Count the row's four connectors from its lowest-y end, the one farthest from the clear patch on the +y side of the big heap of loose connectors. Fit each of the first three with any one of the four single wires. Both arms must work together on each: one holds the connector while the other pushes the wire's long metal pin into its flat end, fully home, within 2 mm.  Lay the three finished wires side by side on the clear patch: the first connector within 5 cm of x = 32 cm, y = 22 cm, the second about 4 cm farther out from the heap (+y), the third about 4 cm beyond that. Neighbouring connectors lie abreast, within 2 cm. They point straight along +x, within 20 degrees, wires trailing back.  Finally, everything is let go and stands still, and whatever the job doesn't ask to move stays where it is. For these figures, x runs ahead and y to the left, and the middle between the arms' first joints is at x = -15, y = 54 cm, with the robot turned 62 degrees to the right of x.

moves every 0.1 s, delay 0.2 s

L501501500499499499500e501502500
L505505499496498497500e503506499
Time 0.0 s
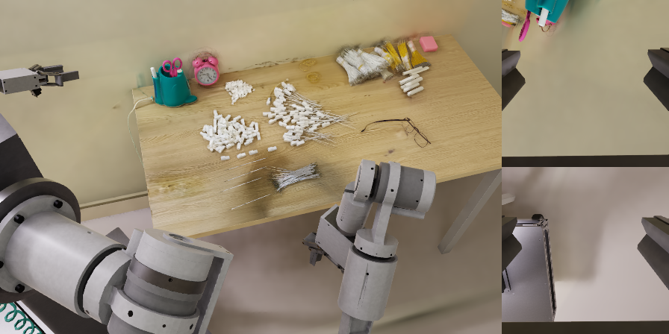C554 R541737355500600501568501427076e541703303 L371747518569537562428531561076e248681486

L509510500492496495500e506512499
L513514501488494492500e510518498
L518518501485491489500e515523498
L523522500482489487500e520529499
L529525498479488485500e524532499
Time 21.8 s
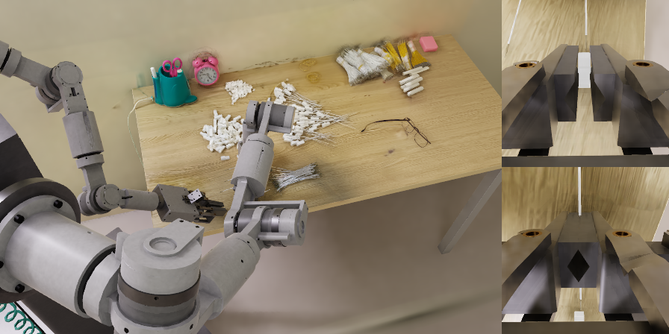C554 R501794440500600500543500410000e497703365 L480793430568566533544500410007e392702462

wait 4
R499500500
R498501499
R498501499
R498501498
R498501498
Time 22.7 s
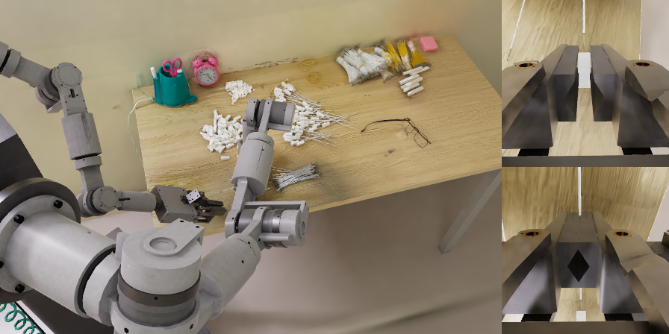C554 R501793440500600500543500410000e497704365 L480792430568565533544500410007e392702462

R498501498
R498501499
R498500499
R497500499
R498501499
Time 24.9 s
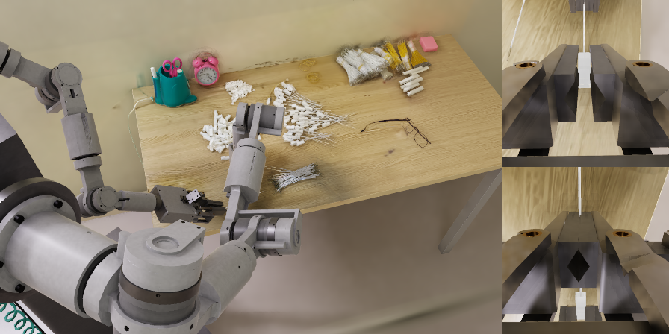C554 R495794437500600500543500410000e495707362 L480792430568565533544500410007e392702462

R497500499
R497500499
R497501499
R498501499
R497500499
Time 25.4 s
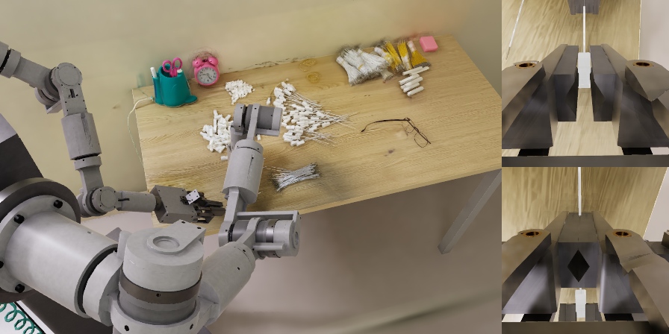C554 R494794436501600500543500410000e494708361 L480793429568565533543500410007e391702462

R497500498
R497501498
R497501499
R497500499
R496500499
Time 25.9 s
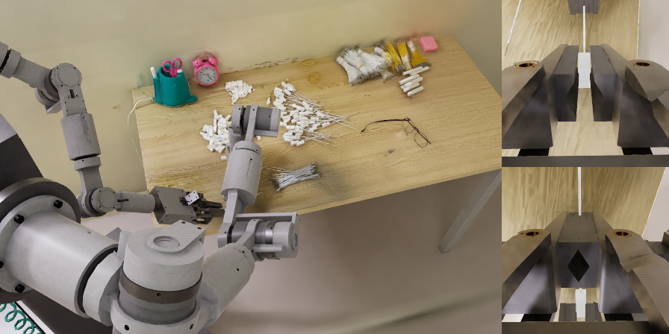C554 R494795436502600500543500410000e494708361 L479793429568566533543500410007e391702462

R496500499
R498500499
R498500499
R498500500
R498500500
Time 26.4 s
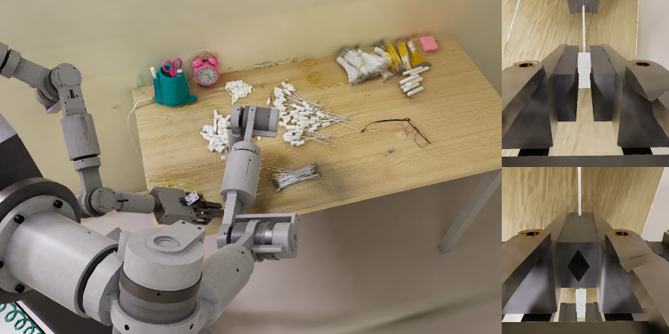C554 R494795436502600500543500410000e494708360 L479793428568566532543500410007e391702461

R497500499
R498500500
Re504498501
R498500500
R498500500
R498500500
R498500500
R498492500500500501534
R498484500500500501534
R505479503500500500527
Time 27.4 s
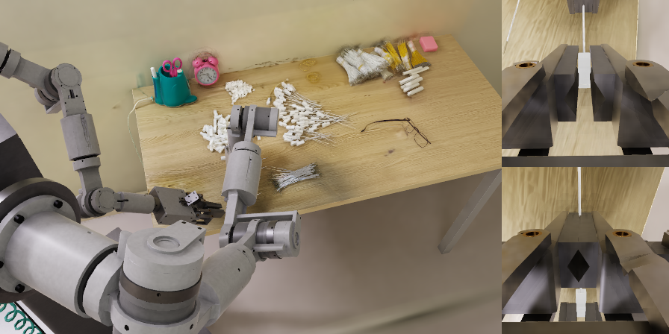C554 R493794435501600500543499410007e495708361 L479793429568566532543500410007e391702461

R513477507500500500508
R517476509
R517477508
R519477509
R521476510
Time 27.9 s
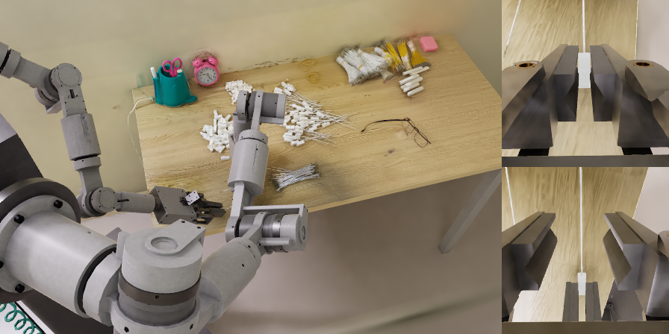C554 R498783437500600500543499410033e499704364 L480793429568565533543500410007e391702461

R521475511
R521475511
R513485507
R504496502
hold
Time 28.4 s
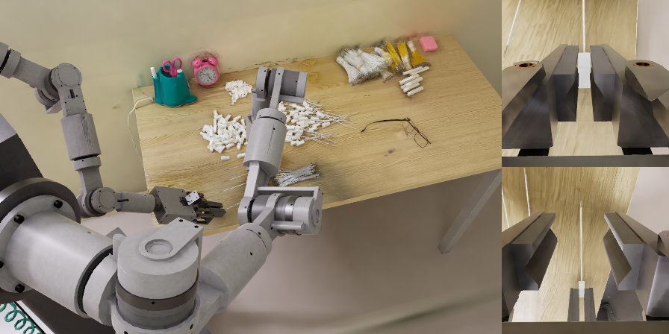C554 R508771443501600500543500410033e504697369 L480793429568565533543500410007e392702462

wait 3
L499500502501500501494e501499501
L499500508502501504494e504496506
L498498515503502507494e508491514
L497496521504504510494e512485521
L495493523505506513494e515481525
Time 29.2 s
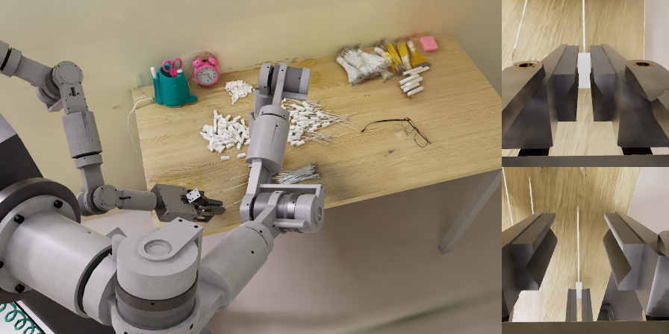C554 R508771443501600500543500410033e505696369 L479792432565568534542505409007e394699465

L493488525505507515494e516477528
L491484523505509516494e516473530
L489480520504511517494e515470530
L487476516503512516494e514468530
L486473513502513515494e512467528
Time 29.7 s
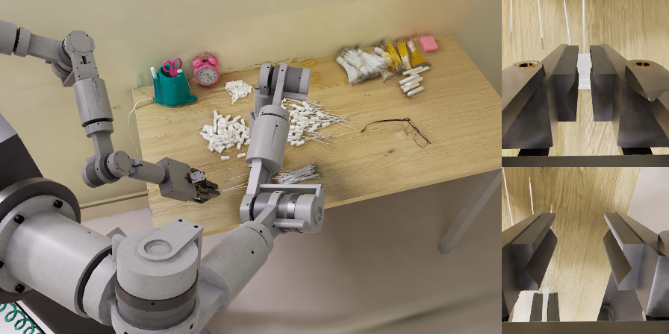C554 R508771443501600500543500410033e505696369 L474786443549582531521523405007e400687479

L485472510502513514494e509468526
L485473507501512511494e507470522
L486476503500511509494e505474519
L489481503500509507494e503481514
L494488502500505504494e502489508
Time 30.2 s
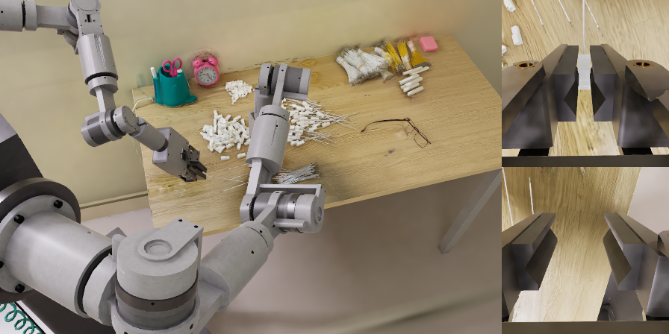C554 R508771443501600500543500410033e505696369 L466773447534591523491528404008e405673491

L498496501e501495503
hold
hold
hold
hold
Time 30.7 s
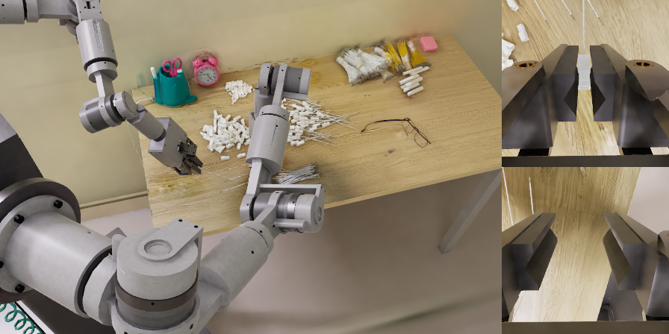C554 R508771443501600500543500410033e505696369 L464770448532592522486527405008e405669494

Le500500500
L501499500e499501501
L502498499500502501494e498503502
L504497499499503501494e497504503
L505496500499504501494e496505505
L505496500499505502494e495506505
L506496500498505502494e494508505
L507495502498505502494e493509506
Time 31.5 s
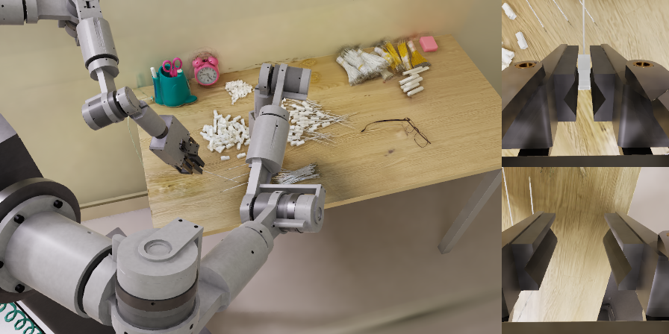C554 R508771443501600500543500410033e505696369 L466768447532593518479526406008e404671496

L507495504498506503494e493510506
L507495505498506503494e492511506
L507495507498507503494e491512506
L506496509498508503494e489513507
L506496511497507503494e488514508
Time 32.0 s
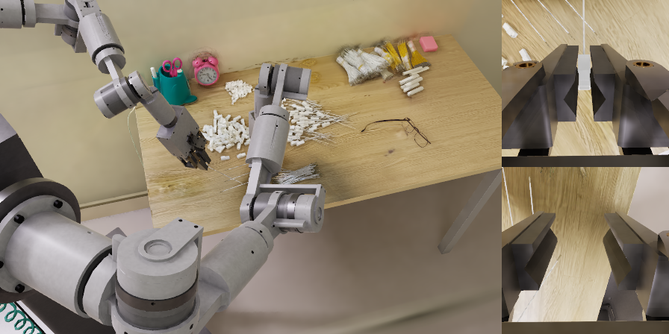C554 R508771443501600500543500410033e505696369 L470765449529595511465521409008e400676499

L505497514497508503494e487514508
L503499516497508503494e486515509
L502500518496508503494e485515508
L501501520496509503494e484516508
L498503523496509502494e484516508
